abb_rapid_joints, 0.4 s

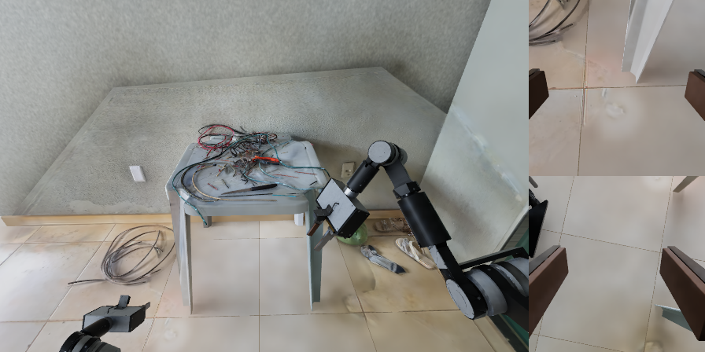R joints 162 -89 -111 -56 56 116 -66, 633 -138 66, -10 46 -88, 98 21 0, 51. L joints -81 -89 104 -100 15 45 -19, 635 455 -257, 74 -1 -67, -1 -100 0, 74. Torso joints 406. Base. Camera 125 1 590, 85 0 -53, 0 -100 -1
T_ROB_R: MoveAbsJ [161.8,-89.0,-110.6,-55.7,55.5,115.9,-66.2], vmax, fine, tool0;
T_ROB_R: g_MoveTo 50.9;
T_ROB_L: MoveAbsJ [-81.2,-88.9,104.1,-100.4,15.1,45.3,-19.0], vmax, fine, tool0;
T_ROB_L: g_MoveTo 74.0;
Set_torso [406.0];
Set_base [0.0,0.0,0.0];

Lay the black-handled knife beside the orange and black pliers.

T_ROB_R: g_MoveTo 49.2;
Set_base [18.7,6.7,0.0];
